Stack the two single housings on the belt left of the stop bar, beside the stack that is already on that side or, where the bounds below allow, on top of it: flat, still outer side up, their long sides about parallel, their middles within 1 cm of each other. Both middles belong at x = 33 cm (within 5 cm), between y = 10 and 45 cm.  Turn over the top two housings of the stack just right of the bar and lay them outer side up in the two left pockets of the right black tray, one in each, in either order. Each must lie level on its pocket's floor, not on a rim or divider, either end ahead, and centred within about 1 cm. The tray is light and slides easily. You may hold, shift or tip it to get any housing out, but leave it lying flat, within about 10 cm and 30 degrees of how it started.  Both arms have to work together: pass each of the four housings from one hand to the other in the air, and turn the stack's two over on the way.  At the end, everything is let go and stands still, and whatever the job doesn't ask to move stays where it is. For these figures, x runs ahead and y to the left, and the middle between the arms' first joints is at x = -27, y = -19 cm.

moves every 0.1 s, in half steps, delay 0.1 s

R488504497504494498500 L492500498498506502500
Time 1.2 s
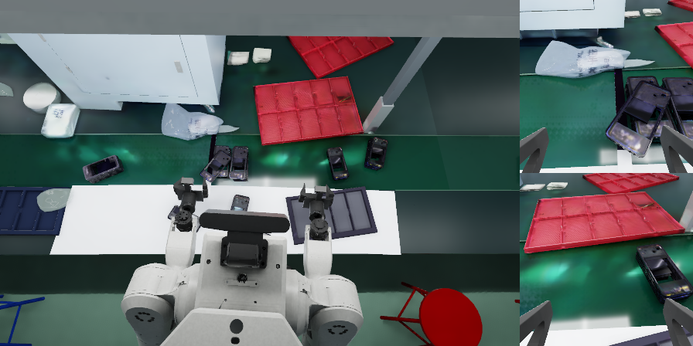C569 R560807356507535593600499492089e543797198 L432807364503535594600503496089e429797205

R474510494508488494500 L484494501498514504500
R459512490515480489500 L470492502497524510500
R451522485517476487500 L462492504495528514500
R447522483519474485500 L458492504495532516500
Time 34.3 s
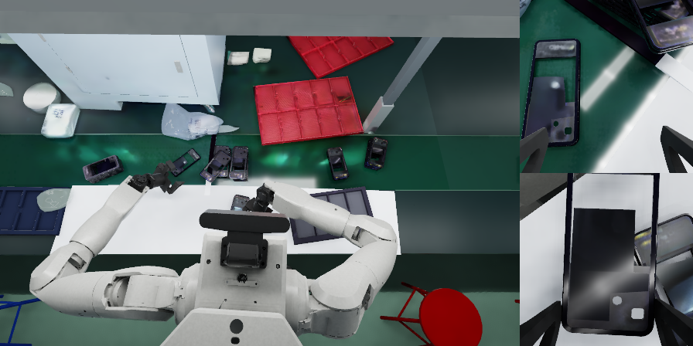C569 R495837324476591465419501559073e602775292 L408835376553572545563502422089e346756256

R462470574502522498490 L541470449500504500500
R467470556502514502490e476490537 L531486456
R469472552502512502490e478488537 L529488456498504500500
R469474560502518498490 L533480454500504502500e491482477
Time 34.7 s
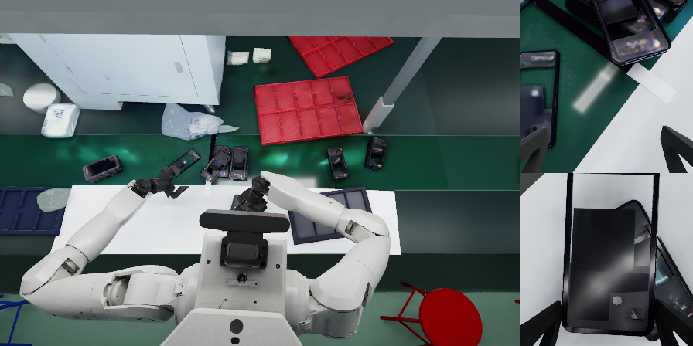C569 R488833334472590467426502568073e596775297 L415830369554571545561503421089e343752252

R464472576502522498490 L545472443e486476473
R471472550502512500490 L532486458
R472474542502510502490 L529492454496504500500
R473478544502514500490 L533484454498504500500
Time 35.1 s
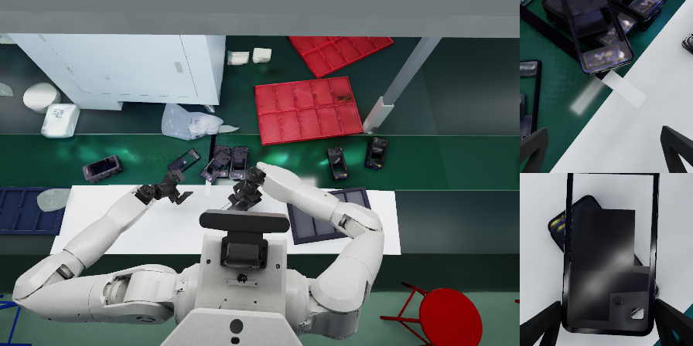C569 R483830344469591471434502575073e591775302 L422826361555571544560503420089e341748249

R467478554500518500490 L547472443
R474480538502510502490 L530484460
R478476533502508502490 L528488458498504500500
R484478535500510500490 L531482456500504502500
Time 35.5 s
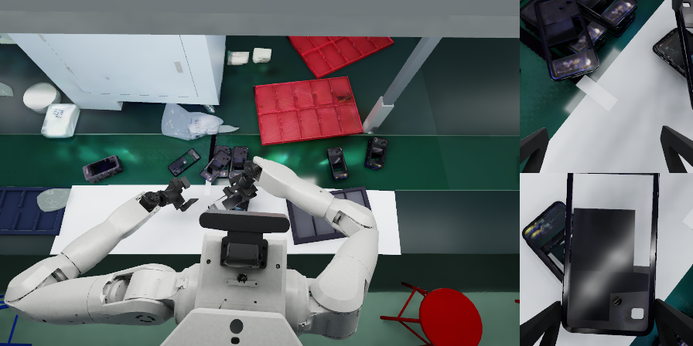C569 R477828350467591474441501581073e586776305 L429822353556571543558503419089e339744246

R482480539500512500490 L543474449
R482480535502510500490 L547482445498506500500
R486480527502508500490 L539488454
R489484523 L532490462500504500500
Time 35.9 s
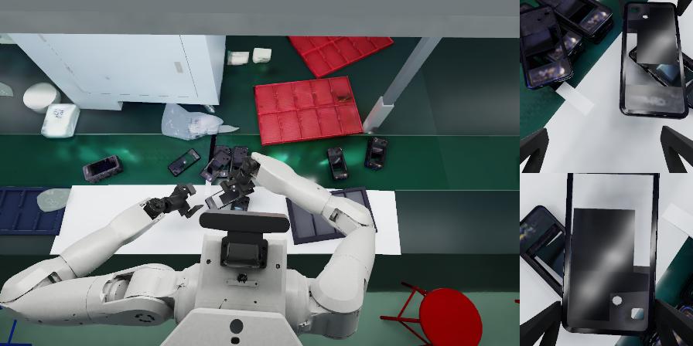C569 R475826355465591476446502584073e583776307 L436818344557571542556504417089e338741245

R495486518 L521494477
R499488514 L519496485e506512492
R501488510 L519498489500502500500
R503490510 L523498491
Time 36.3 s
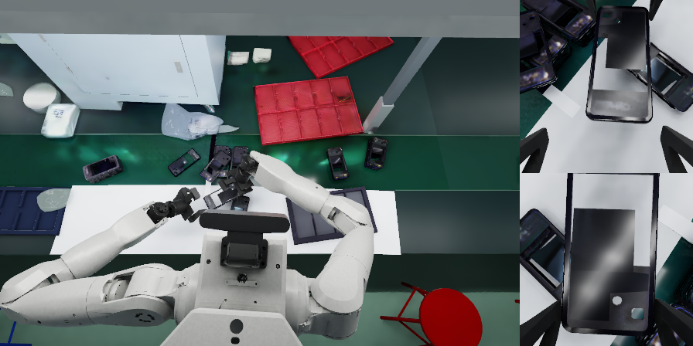C569 R474826356465591477447502585073e582776308 L440817340557571541555504416089e338741244

R502490508e505488510 L521496491
R500494506e504490508 L516494497
R502496504 L510500501500502500500
L510508503
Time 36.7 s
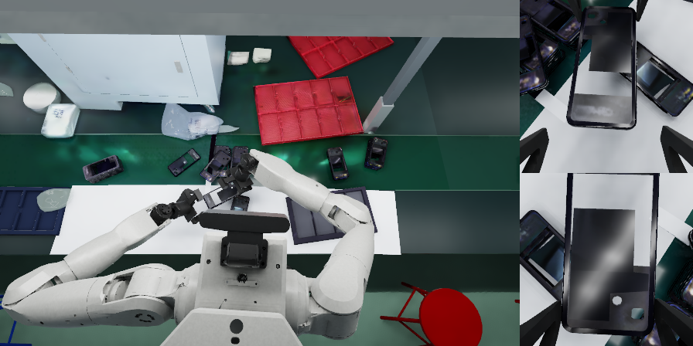C569 R473824357465591477448501585073e582774309 L444816339558571540554504416089e340744243

R502504498 L510510505
L506510506
L504506504
hold
